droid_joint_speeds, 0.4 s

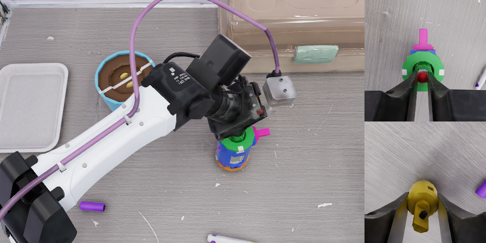R joints -47 79 42 -48 -30 -83, 188 -423 39, 41 30 -86, 61 -79 1, 42. L joints -45 114 105 -47 19 26, 311 -69 168, 13 -61 -78, -98 -22 1, 15. Camera 0 8 856, 42 4 -90, 2 -100 -4

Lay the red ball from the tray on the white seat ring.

[0.00, 0.00, 0.00, 0.00, 0.00, 0.00, 0.66, 0.00, 0.00, 0.00, 0.00, 0.01, 0.00, 0.67]
